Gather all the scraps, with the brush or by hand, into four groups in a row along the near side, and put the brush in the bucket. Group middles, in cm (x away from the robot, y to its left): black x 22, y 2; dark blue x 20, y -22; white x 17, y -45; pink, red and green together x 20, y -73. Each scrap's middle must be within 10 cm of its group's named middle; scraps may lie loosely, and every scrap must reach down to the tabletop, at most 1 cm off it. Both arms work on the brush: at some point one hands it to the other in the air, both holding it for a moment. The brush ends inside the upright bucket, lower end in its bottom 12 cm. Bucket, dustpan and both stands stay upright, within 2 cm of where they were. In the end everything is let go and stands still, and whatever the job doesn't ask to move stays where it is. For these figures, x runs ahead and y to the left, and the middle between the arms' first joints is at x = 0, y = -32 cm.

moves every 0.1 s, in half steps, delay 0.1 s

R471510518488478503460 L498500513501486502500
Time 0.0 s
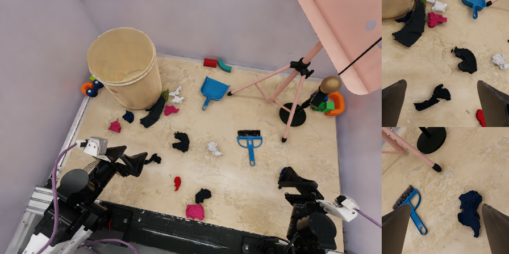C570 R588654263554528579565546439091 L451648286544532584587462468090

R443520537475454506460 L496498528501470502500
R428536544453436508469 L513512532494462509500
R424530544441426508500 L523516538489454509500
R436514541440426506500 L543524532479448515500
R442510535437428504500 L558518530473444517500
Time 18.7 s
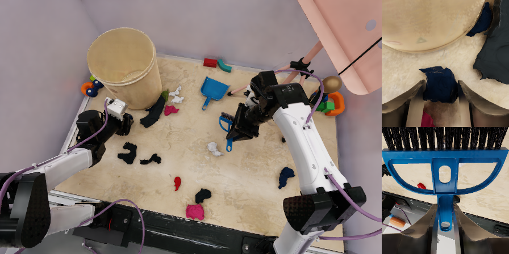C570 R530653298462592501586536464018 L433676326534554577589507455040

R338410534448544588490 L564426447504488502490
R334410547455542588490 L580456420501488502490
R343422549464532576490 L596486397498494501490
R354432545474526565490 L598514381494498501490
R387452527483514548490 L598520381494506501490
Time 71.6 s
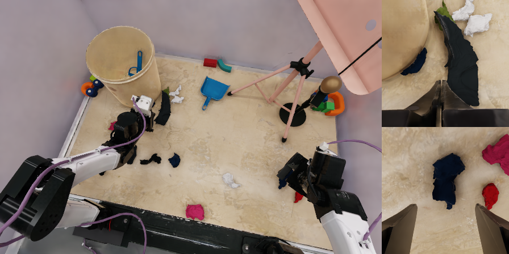C570 R589670264530588536577500436074 L461672328532544584594499465000

L540512417458498523500
L532518457453496526500
L528514488454494528500
L518506517454494528500
L507518524449496529500
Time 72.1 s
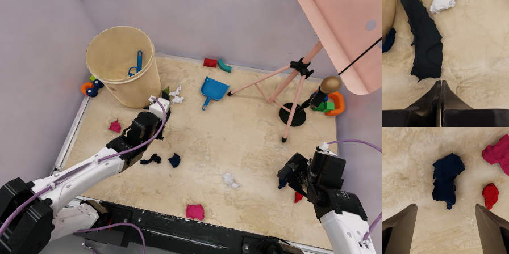C570 R589670264530588536577500436074 L473668319527565571592502462000

L495524519444496532500
L490522518444496532500
L486516520445494529500
L482514520447494528500
L485512521452494525500
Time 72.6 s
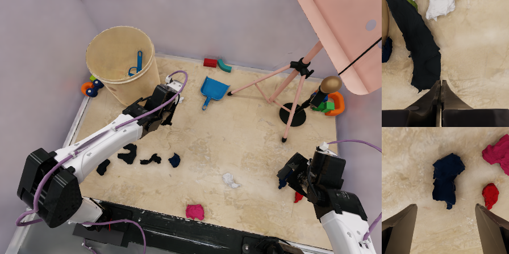C570 R589670264530588536577500436074 L477668327515583553592507462000

L487510522457494522500
L489510516462496519500
L488510515465496516500
L491508524476496510500
L499504536484496508500
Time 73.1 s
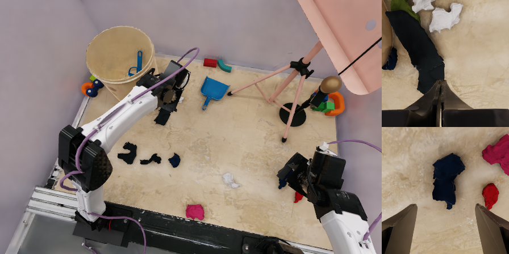C570 R589670264530588536577500436074 L479668335506593537592509463000

L496506524489496505500
L493506511490496504500
L485510495490496504500
L486508497492496502500
L488508503
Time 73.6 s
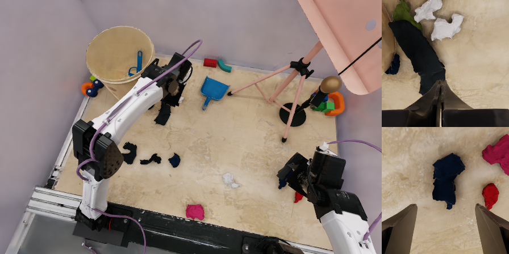C570 R589670264530588536577500436074 L480668338504594534593510463000

L491506505
L491506505
L493506504
L497504499
hold
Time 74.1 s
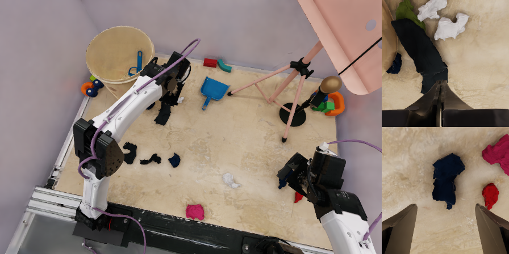C570 R589670264530588536577500436074 L479668339503595532593509465000

hold
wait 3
R508522521506498499494 L503494517517496497540
R515540544514496496494 L505488532532490495540
R515568536510496496495 L502488529539486495540
R509586518502498499500 L497470525544484494529
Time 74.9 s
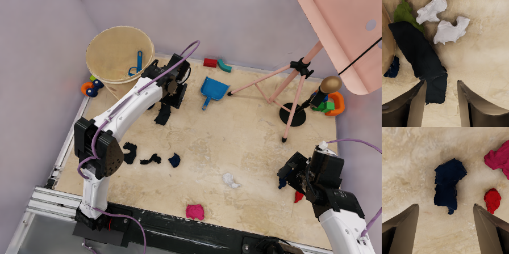C570 R589672266531587538577500436069 L478672340502594534594510467041

R505570504498498501500 L497448530550482490525
R502550499498498501500 L502438529555482490514
R502526503 L503444524552482489500
R501514506 L503452520550482490500
R500510504 L500458519548482490500
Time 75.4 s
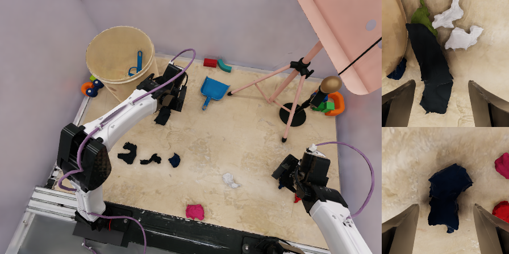C570 R590683266530588535577499437069 L476671341500586551597513478067

R501510502 L499458517546480491500
R500512500 L499454517547480488500
R500512500 L499450517548480487500
R500510500 L492460502540484489500
R498506501 L486470492534486494500
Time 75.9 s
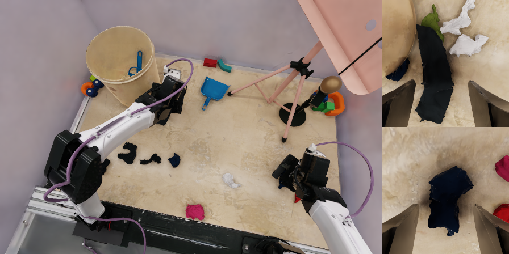C570 R590684266531588536577499437069 L475671341498576565598513489067

L490470495526490496500
L496468500521492496500
L501464506518494496500
L501466506516496495500
L499468503514496496500
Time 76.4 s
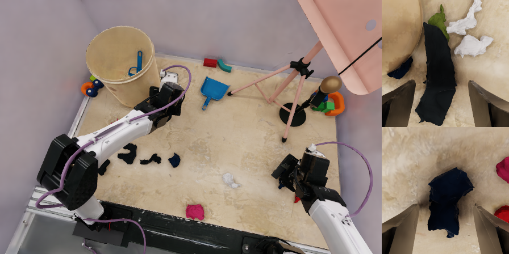C570 R590684266531588536578499437069 L473672340496571570599512493067

L500470500512498497500
L500472500511498498500
L500480500509498499500
L498492501
L497504499
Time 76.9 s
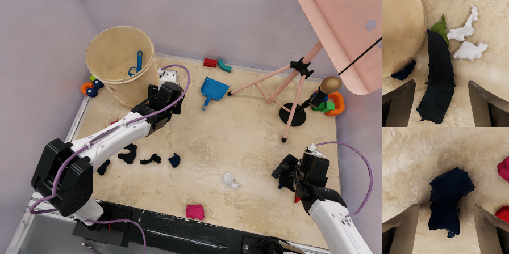C570 R590684266530588536578499437069 L474667340496566575599511495067

L497508499
L499508498
L499508498
L499506498
L499506498
L500506500
L500506500
L500506500
R499500498500500500460 L503532498490514499500
R499500498500500500460 L508558498483528499500
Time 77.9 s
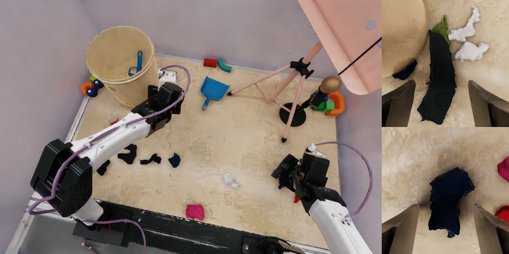C570 R590684266530588536578499437063 L473667340496566575599511495067

R501500497498500501460 L501578497481526500500
R502500499500500500469 L491590501482520502500
R500500500500500500470 L486580499486512504500
R500500500500500500470 L489562497488510503500
R490486480491502501470 L498534501494508501500
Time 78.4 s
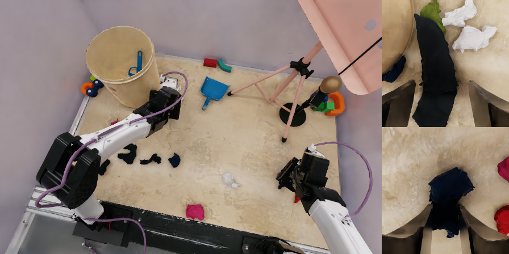C570 R590684266530588536578499437030 L472680338502573568598511486067

R480472463483506503490 L502520503496506500500
R455434469487498501490 L500516504497506499500
R435398481493492500490 L498516504496506500500
R396392514508474498490 L498516504496506500500
R370406528516464495490 L497516502496504500500
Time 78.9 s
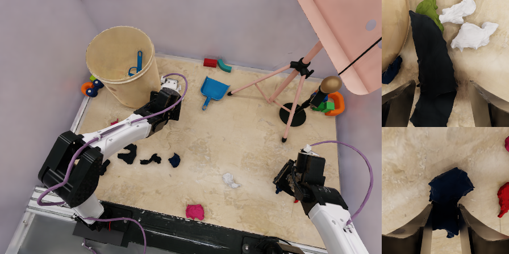C570 R582677263526591533581498442030 L473680338503573568598511485067

R344448513510450496490 L497516502
R336472500503444498490 L498510501
R335476502505440497490
R334474512509440499490
R330476517509438499490
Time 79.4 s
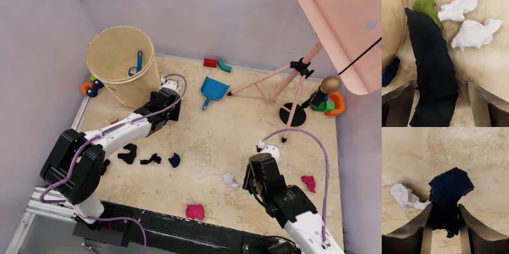C570 R549670263509590543598499481030 L472682338504574567598510483067

R328478518510436501490
R321474522514436503490
R315472524515436505490
R319480526515444509490
R326490527515452512490
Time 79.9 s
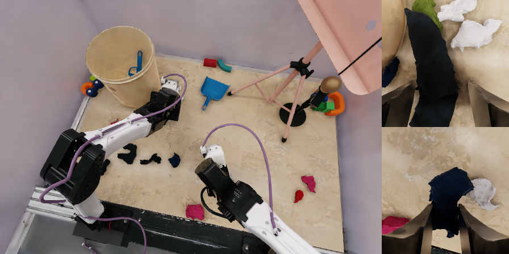C570 R516671262491590542597497525030 L472682338504574567598510483067

R356514525513466513490
R381530524513476513490
R415538519511486510490
R438536517508494509490
R456522513507496507490
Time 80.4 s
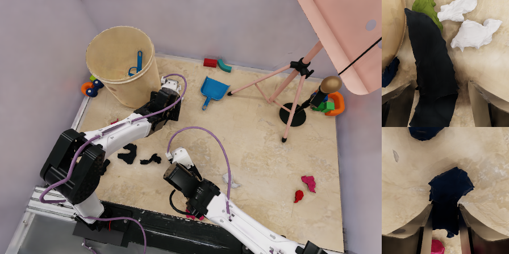C570 R496680263483590540590498544030 L472682338504574567598510483067

R469514510506498506490
R475502508506498506490
R479498508506498506490
R481494507506500506490
R484494508505500504490
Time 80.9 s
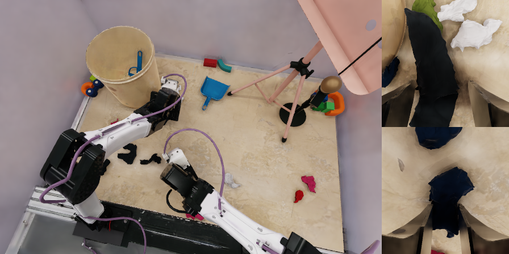C570 R493683264482590540590498545030 L472682338504574567598510483067

R484494505
R487494506
R487494506
R490494506
R493494507
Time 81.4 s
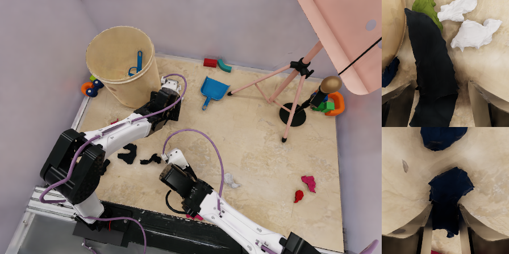C570 R492684263481589541589499545030 L472682338504574567598510483067

R495494508
R497494507
R497494507
R496494505
R498494504
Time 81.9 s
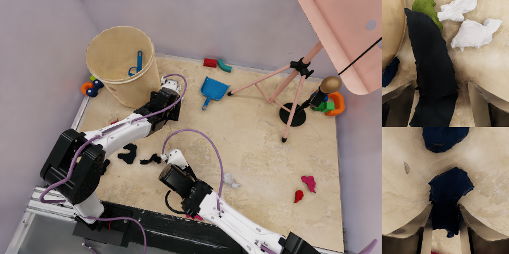C570 R492683264480589542589499545030 L472682338504574567598510483067

R499496503
hold
hold
R502500499500500500540 L500498500501500502460
R502498499500500500540 L500498500501500502460
